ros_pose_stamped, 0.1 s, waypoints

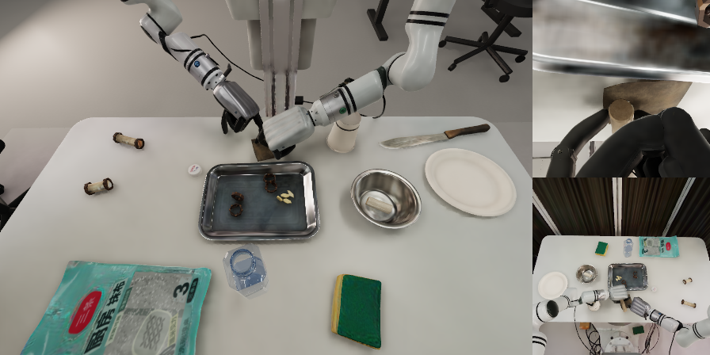R 296 -104 14, -12 0 -99, 33 94 -4, 84, tips -42 75 135, -52 145 140, -39 71 78, -49 76 61, -64 78 50. L 330 -5 14, -51 -26 -82, 32 -94 10, 21, tips 19 96 118, 42 117 141, 33 73 79, 47 77 69, 61 81 58. Camera 719 7 469, -53 -6 -84, -5 100 -4
right_pose: {position: {x: 0.2960, y: -0.1041, z: 0.0138}, orientation: {x: -0.168, y: -0.984, z: 0.012, w: 0.059}}
right_gripper: {position: 0.0836}
right_thumb: {thumb_x: -0.0419, thumb_y: 0.0748, thumb_z: 0.1354}
right_index: {index_x: -0.0516, index_y: 0.1445, index_z: 0.1398}
right_middle: {middle_x: -0.0385, middle_y: 0.0706, middle_z: 0.0776}
right_ring: {ring_x: -0.0490, ring_y: 0.0755, ring_z: 0.0610}
right_little: {little_x: -0.0639, little_y: 0.0783, little_z: 0.0499}
left_pose: {position: {x: 0.3295, y: -0.0053, z: 0.0138}, orientation: {x: 0.943, y: 0.139, z: -0.286, w: 0.097}}
left_gripper: {position: 0.0206}
left_thumb: {thumb_x: 0.0188, thumb_y: 0.0959, thumb_z: 0.1175}
left_index: {index_x: 0.0417, index_y: 0.1165, index_z: 0.1413}
left_middle: {middle_x: 0.0326, middle_y: 0.0733, middle_z: 0.0792}
left_ring: {ring_x: 0.0471, ring_y: 0.0771, ring_z: 0.0691}
left_little: {little_x: 0.0610, little_y: 0.0813, little_z: 0.0584}

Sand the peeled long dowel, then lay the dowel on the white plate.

right_pose: {position: {x: 0.2959, y: -0.1048, z: 0.0140}, orientation: {x: -0.170, y: -0.984, z: 0.016, w: 0.056}}
right_gripper: {position: 0.0897}
right_thumb: {thumb_x: -0.0418, thumb_y: 0.0752, thumb_z: 0.1351}
right_index: {index_x: -0.0516, index_y: 0.1441, index_z: 0.1399}
left_pose: {position: {x: 0.3231, y: -0.0082, z: 0.0150}, orientation: {x: 0.945, y: 0.126, z: -0.286, w: 0.095}}
left_gripper: {position: 0.0000}
left_thumb: {thumb_x: 0.0191, thumb_y: 0.0955, thumb_z: 0.1184}
left_index: {index_x: 0.0416, index_y: 0.1160, index_z: 0.1411}
left_ring: {ring_x: 0.0471, ring_y: 0.0771, ring_z: 0.0690}
